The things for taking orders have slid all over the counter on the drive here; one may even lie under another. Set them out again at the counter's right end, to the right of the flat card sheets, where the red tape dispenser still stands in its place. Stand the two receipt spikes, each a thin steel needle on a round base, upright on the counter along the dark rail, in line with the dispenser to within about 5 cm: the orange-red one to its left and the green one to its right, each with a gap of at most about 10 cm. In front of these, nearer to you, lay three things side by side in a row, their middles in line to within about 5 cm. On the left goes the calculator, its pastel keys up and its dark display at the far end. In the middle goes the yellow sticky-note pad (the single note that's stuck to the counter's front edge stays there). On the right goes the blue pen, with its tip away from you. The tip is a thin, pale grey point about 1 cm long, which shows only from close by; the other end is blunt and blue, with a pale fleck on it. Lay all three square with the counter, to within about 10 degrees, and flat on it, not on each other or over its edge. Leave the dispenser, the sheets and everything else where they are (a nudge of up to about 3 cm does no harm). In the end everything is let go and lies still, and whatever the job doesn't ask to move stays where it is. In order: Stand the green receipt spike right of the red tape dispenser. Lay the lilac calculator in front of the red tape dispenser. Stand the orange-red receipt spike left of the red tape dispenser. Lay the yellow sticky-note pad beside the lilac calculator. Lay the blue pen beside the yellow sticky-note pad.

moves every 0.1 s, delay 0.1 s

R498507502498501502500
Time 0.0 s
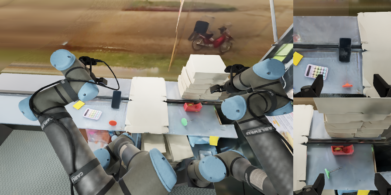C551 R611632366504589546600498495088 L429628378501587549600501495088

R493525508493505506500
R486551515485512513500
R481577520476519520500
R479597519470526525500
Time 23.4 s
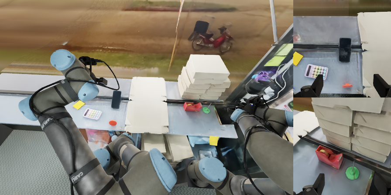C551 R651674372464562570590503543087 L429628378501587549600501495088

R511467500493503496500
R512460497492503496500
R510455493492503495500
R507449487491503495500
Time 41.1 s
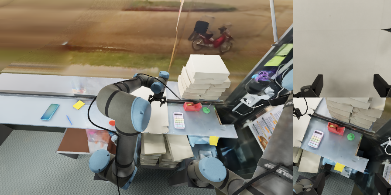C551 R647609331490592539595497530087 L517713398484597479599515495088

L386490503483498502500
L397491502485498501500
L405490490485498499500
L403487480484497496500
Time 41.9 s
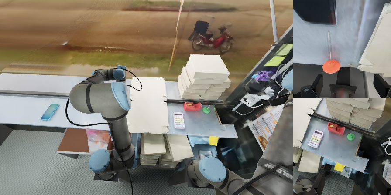C551 R647609331490592539595497530087 L443703389493581441600506496088

L465492479493498495500
L485496489497499497500
L496500496
hold
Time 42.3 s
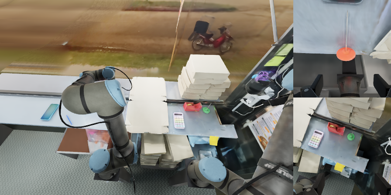C551 R647609331490592539595497530087 L431700382499576435600500498088

hold
hold
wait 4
L500503499500500500460
L500506498500500500460
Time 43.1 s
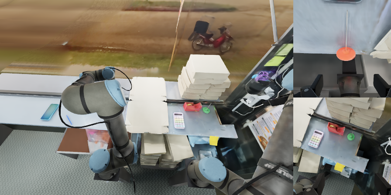C551 R647609331490592539595497530087 L431700382499576435600500498088

L501511496500500500460
L501513495500500500467
L500515494500500500484
L500515494500500500489
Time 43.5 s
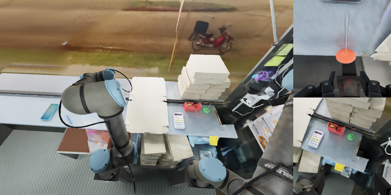C551 R647609331490592539595497530087 L431704380499576435600500498042

L500516494
L500515494
L500515494
L500515494
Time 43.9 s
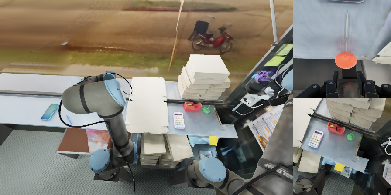C551 R647609331490592539595497530087 L432709378499576435600500498037

L500516494
L500515495
L500515494
L500515494
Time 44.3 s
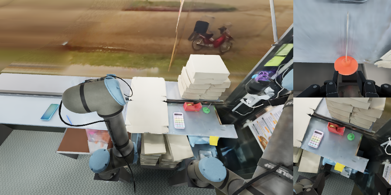C551 R647609331490592539595497530087 L432714376499576435600500498037

L500516494
L500515495
L500515494499501501500
L500515494
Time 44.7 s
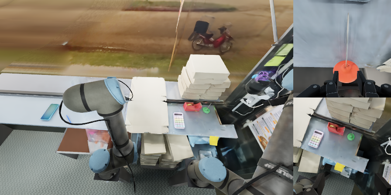C551 R647609331490592539595497530087 L432719374499576435600500498037

L500515494
L500515494
L500514494
L499514495
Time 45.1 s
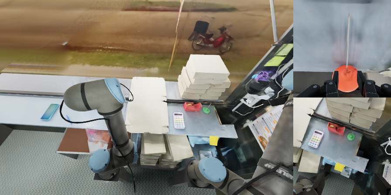C551 R647609331490592539595497530087 L432724372498576435600501498037

L499512496
L499511496
L500509496
L500507497
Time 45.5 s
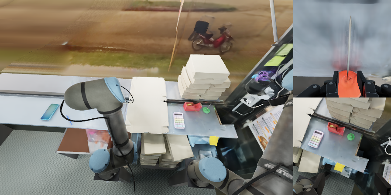C551 R647609331490592539595497530087 L432728371498576435600501498037

L500506498
L500506498
L500505498
L499504498
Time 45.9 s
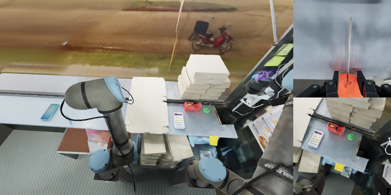C551 R647609331490592539595497530087 L432730370498576435600501498037

L499503499
L500502499
L500501499500500500464
L500501499500500500464
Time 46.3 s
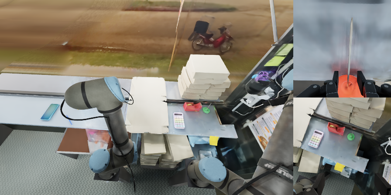C551 R647609331490592539595497530087 L432731370498576435600501498036

L500500500500500500466
L500500501500500500483
hold
hold
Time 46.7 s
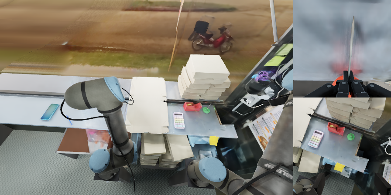C551 R647609331490592539595497530087 L432731370498576435600501498004

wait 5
L500496500
L500493500
L504478501501501500498
L508465502503501501498
L521453506510503504498
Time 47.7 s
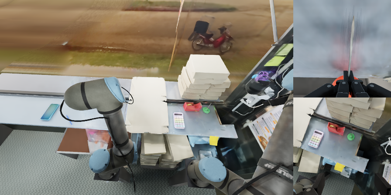C551 R647609331490592539595497530087 L432727370498576435600501497004

L531451509515504506498
L541451511519506507498
L542452511519506507498
L543453511520506508498
